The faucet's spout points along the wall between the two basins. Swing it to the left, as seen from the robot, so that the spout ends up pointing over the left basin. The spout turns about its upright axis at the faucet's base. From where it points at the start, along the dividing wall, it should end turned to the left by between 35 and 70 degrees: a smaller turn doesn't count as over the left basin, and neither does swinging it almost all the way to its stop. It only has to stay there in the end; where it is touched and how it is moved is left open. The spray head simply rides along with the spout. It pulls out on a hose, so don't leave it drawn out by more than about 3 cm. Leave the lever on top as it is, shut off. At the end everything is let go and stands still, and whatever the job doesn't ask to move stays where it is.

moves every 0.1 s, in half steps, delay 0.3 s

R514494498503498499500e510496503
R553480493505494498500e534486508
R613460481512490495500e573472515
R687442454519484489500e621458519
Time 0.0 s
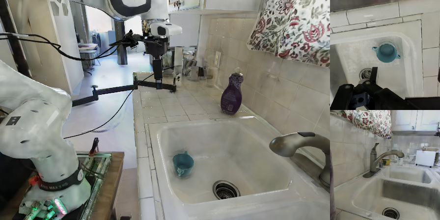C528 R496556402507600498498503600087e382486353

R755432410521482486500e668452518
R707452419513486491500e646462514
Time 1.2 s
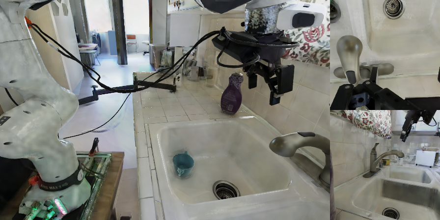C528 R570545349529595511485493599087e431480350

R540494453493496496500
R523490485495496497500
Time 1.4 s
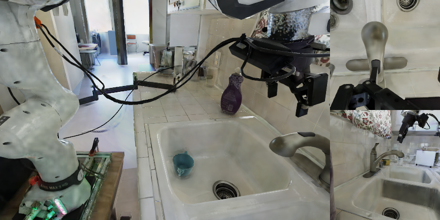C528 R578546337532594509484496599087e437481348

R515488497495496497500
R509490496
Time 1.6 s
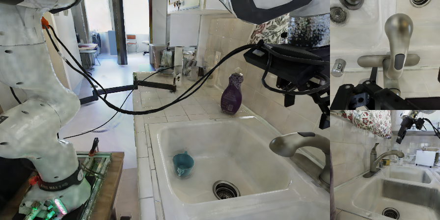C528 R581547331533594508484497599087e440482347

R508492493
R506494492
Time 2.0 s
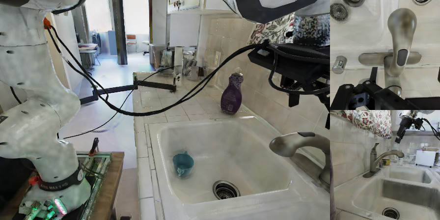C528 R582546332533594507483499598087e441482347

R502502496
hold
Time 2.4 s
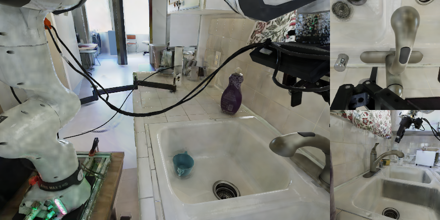C528 R583546331534594506482500598087e442483347

hold
hold
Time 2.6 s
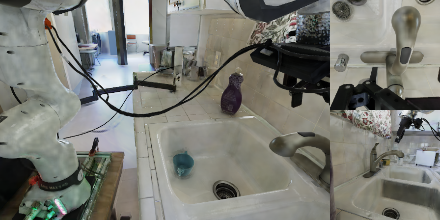C528 R583546331534594506482500598087e442483347

hold
R506528505500504500500
R512556511500506500500
R520582513500508500500
R525600513502508501500
R521592511502508501500
R518574509502506501474
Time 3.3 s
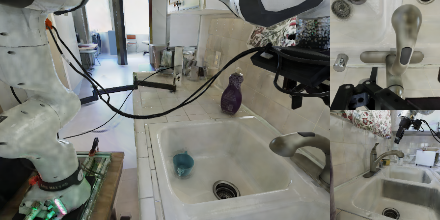C528 R585550331534594506482500598087e444483347

R513558509502506501474
R507536508500506500460
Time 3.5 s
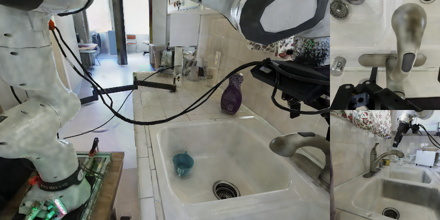C528 R587558332534594506483500599087e446484346

R503524508501506498460
R498514508501506498460
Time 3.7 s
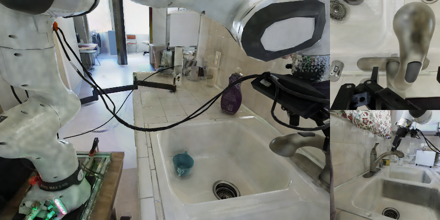C528 R588563332533594506483500599075e449485346

R495508509500506500460
R493506510502506501460
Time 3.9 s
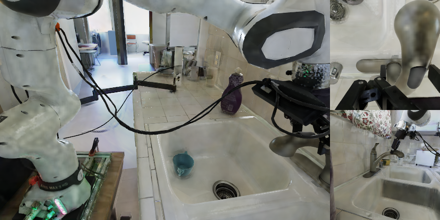C528 R589565332533594506483500599055e450486346

R493506510502506501464
R492506516502514501470
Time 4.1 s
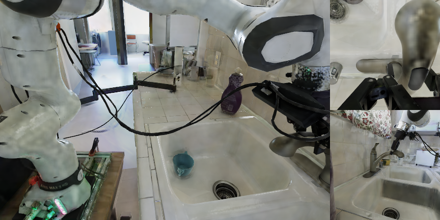C528 R590565332534594506483500599036e450486346

R491506527502522501470
R491506545500536500470
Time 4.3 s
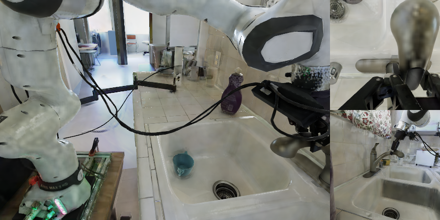C528 R590565333534594506483500599031e450486346

R491506558500546500490
R495506567501552498490
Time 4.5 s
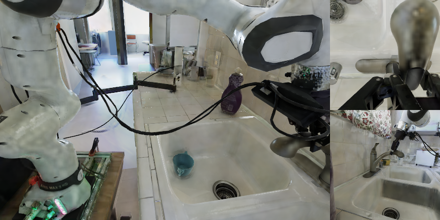C528 R590565333533594505486500599031e450486346

R499506569502554496490
R503506569502554496490
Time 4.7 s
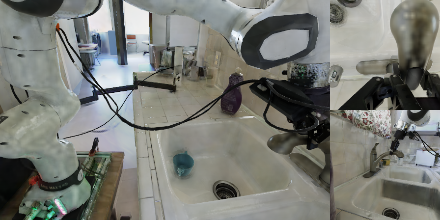C528 R589565337533594501495500600031e450486347

R507506569502554496490
R511506566502554496490
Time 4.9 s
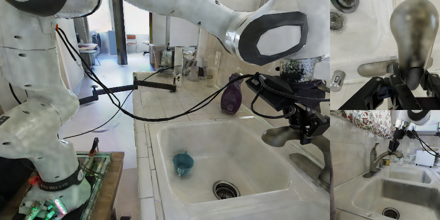C528 R589565341532595497507501600031e450486349

R516506566503554499490
R519506564502554501490
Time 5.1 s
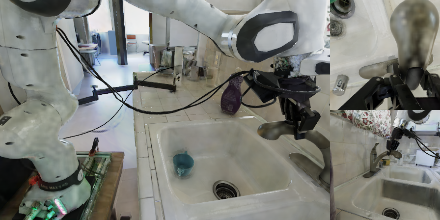C528 R590565346533594493520501598031e450486350

R524506564503554504490
R529506562503556504490
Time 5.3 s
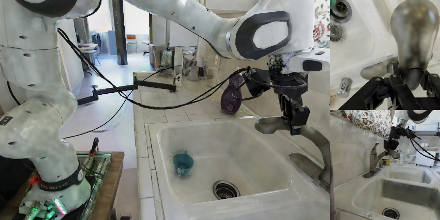C528 R591565350534593489532500595031e451486351

R532506561501556503490
R528506550501548503490
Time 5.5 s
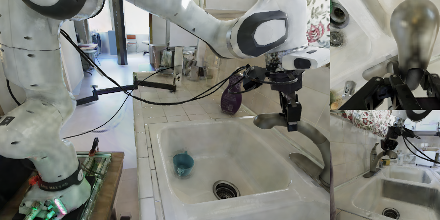C528 R593565355532593485543500590031e454488353

R524506541500540504490
R517506529500528504490
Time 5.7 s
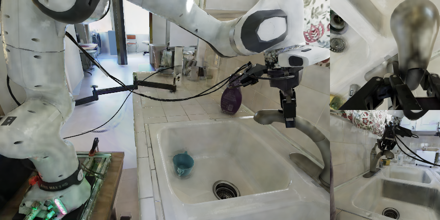C528 R595565359530594482554499584031e457489355

R510506521500520504490
R504506513498514504540
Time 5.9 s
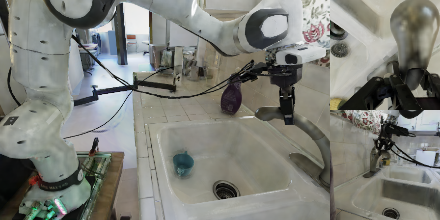C528 R597565361528594479562499578031e460491356

R502506510498510504540
R500502509498508504540
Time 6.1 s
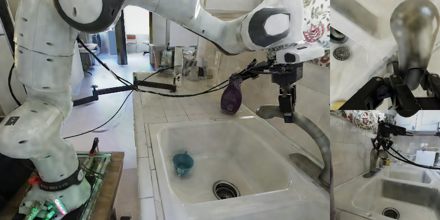C528 R599565363527594478566499575031e462493357

R495498506498506504540
R488472510498506504539
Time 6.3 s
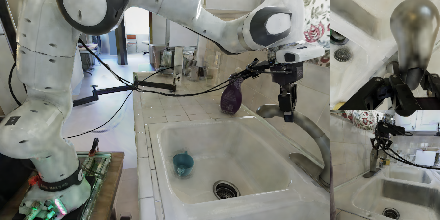C528 R599565364526594478567499574039e463494358

R479450514498506504530
R469418525499506502521
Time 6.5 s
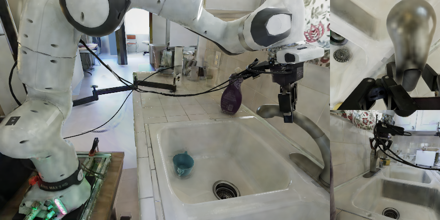C528 R600566364526594478567499574058e464494358

R459394531499506502512
R452388532499506502500
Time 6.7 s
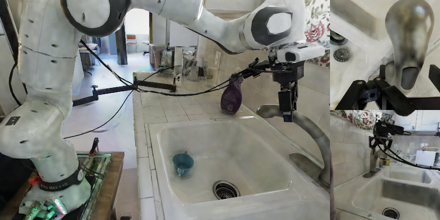C528 R600564364526594478567499574076e464494358

R451394529500506504500
R460430522500506504500
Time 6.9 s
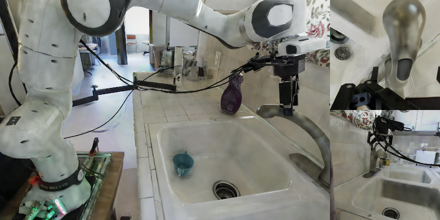C528 R599557366527594477567499574088e463493359

R470464514500504504500
R479492510
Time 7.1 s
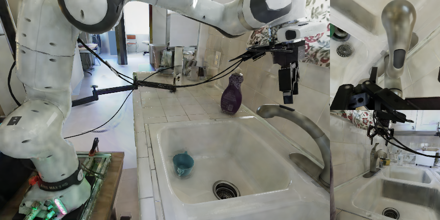C528 R597548368527593477568499574088e461492359

R481504506502504505500
R481506506502504505500
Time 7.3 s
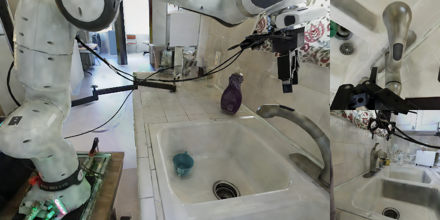C528 R595543369527593476568499573088e460492359

R483506507
R485504508
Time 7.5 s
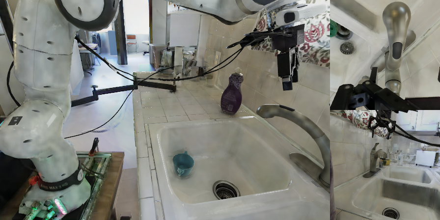C528 R595543369527593476568499573088e460492359

R489502508
R493500505
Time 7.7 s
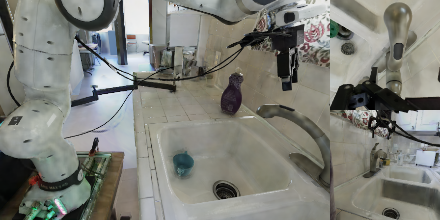C528 R594544369525594476568500573088e460492360

R495500502
hold
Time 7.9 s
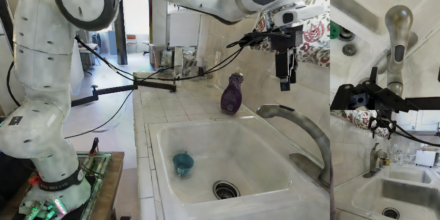C528 R594544370525594476569500573088e460492360

hold
hold
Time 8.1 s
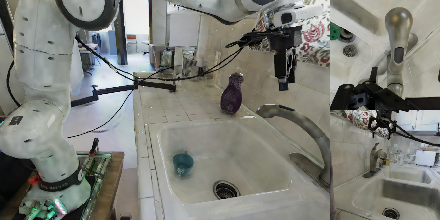C528 R593544370524594476569500572088e460492360

hold
hold
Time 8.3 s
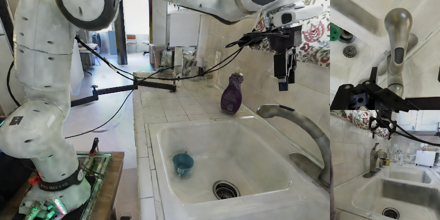C528 R593544370524594476569500572088e460491360

hold
hold
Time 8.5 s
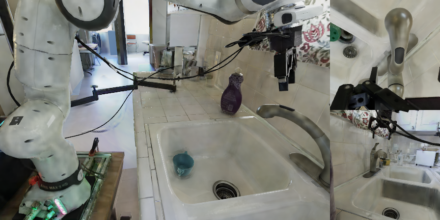C528 R593544370524594477570500572088e460491360

hold
hold
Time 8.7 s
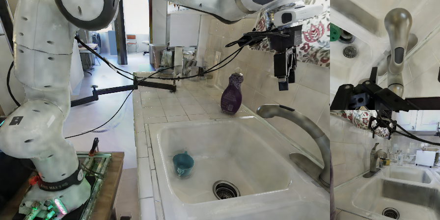C528 R593544370524594477569500572088e460491360

hold
hold
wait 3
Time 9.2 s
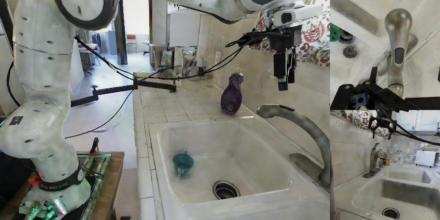C528 R593544370524594477569500572088e459491360

hold
hold
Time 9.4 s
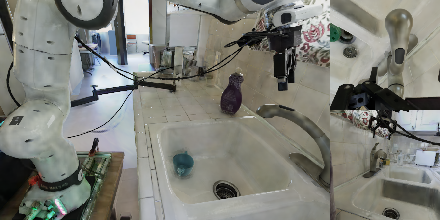C528 R593544370524594477569500572088e459491360

hold
hold
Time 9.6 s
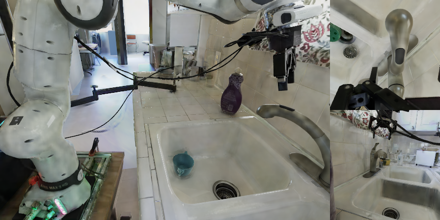C528 R593544370524594477569500572088e459491360

hold
hold
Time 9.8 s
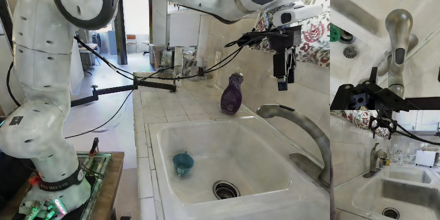C528 R593544370524594477569500572088e459491360

done
